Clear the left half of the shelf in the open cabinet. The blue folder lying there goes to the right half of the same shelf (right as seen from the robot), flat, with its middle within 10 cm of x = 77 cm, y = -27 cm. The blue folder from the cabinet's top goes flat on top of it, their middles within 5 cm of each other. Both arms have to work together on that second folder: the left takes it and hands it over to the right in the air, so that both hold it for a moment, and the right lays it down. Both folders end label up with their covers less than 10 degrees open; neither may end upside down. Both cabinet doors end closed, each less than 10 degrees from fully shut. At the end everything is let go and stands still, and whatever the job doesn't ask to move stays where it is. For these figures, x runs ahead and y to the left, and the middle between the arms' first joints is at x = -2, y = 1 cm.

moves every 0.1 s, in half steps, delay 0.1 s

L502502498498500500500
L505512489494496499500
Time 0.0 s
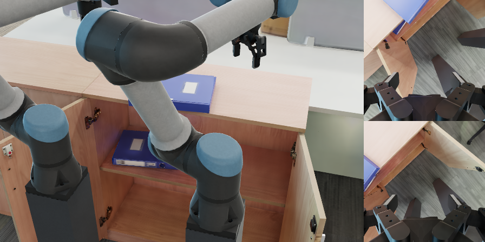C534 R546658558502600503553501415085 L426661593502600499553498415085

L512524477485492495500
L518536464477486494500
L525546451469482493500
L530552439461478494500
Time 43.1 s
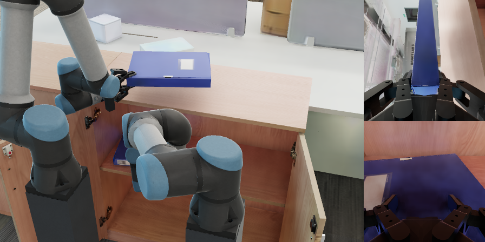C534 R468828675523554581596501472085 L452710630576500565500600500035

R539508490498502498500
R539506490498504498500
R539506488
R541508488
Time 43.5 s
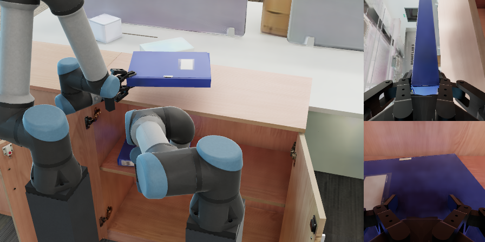C534 R473828673524554581596500471085 L452710630576500565500600500035

R535508490496502500500
R535506492
R537506490496504500500
R541506490
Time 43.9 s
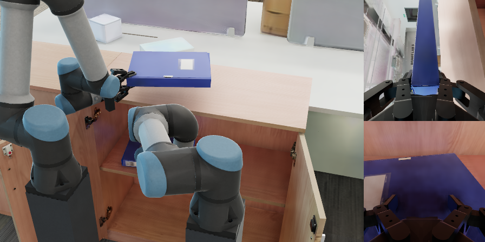C534 R478828672525554580595501470085 L452710630576500565500600500035

R541506490
R541506490498504498500
R539506490
R539506490
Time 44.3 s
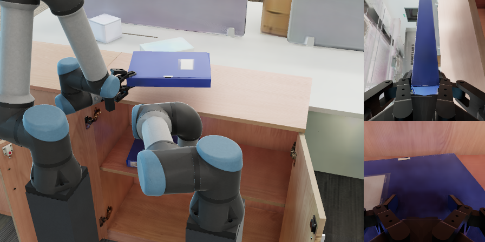C534 R484828671526554580595501469085 L452710630576500565500600500035

R535506490
R535506490498504500500
R535506490
R539506490
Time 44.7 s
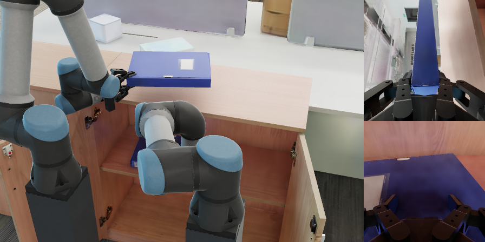C534 R489828669527554580594501467085 L452710630576500565500600500035

R541506488496504498500
R541506488
R539506488
R539506490
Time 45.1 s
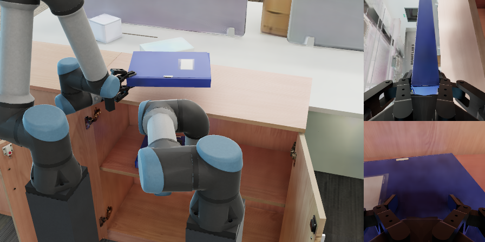C534 R494828668529554579594500466085 L452710630576500565500600500035

R533506491498502500500
R535506490
R537506490498504500500
R541506488
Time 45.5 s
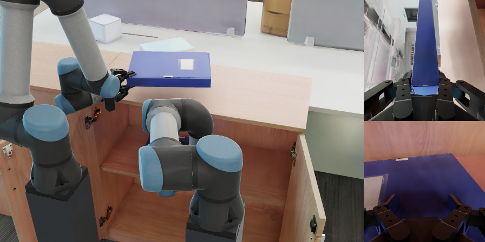C534 R500828666529554579594501465085 L452710630576500565500600500035

R539506488
R539506488496504500500
R539506490
R539506488
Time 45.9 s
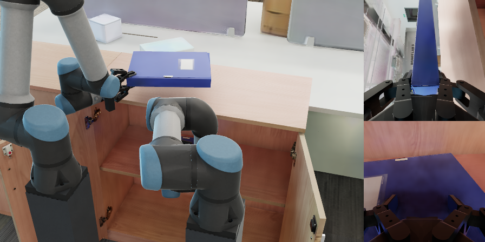C534 R505828665530554579593501464085 L452710630576500565500600500035

R533506491498502498500
R533506491
R535506490498504498500
R541506486
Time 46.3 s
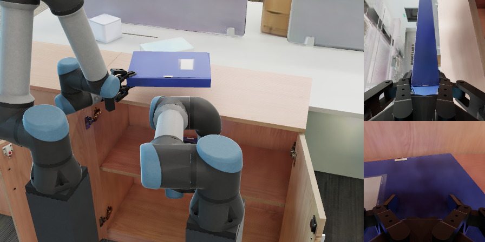C534 R510828664531554578593500463085 L452710630576500565500600500035

R539506486498504500500
R541506488
R539506488496504500500
R539506488
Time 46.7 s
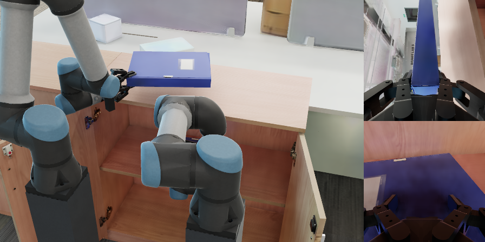C534 R517828662532554578592501461085 L452710630576500565500600500035

R533506489
R533506491498504500500
R535506488
R539506488
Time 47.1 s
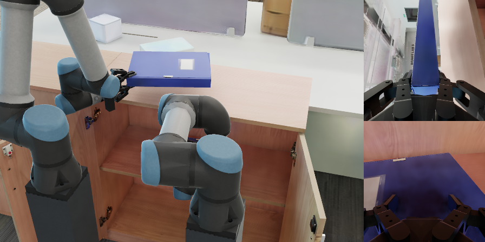C534 R521828661533554577592501460085 L452710630576500565500600500035

R539506486
R539506488498504500500
R539506488
R539506488
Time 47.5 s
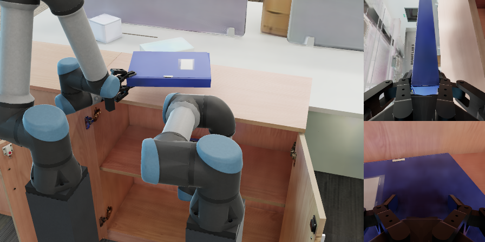C534 R528828659535554577591501458085 L452710630576500565500600500035

R533506487
R533506489498504500500
R535506488
R539506488
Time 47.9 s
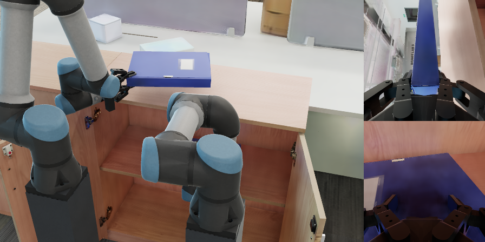C534 R533828658535554577591501458085 L452710630576500565500600500035

R539506486496502500500
R537506486496504500500
R537504486
R537504488
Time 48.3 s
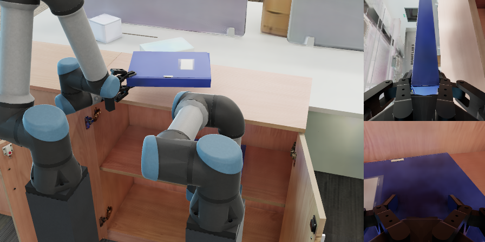C534 R539828656536554576590501456085 L452710630576500565500600500035

R533504489
R533504491498504500500
R535504488
R539506488
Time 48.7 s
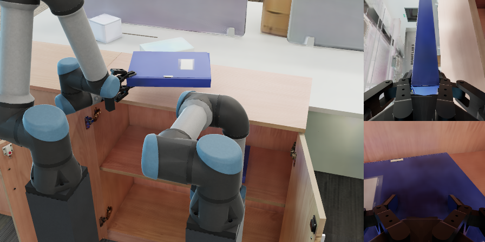C534 R544828655537554575589501455085 L452710630576500565500600500035

R539506486498504500500
R537506488
R537506486
R537506486
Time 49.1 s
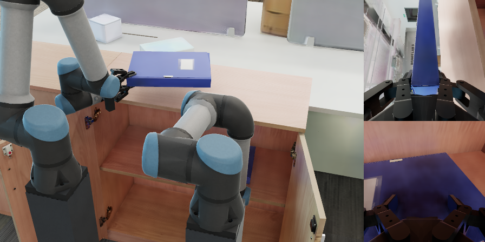C534 R549828654538554575589501454085 L452710630576500565500600500035

R533506487498504500500
R531506487
R533506487
R537506486
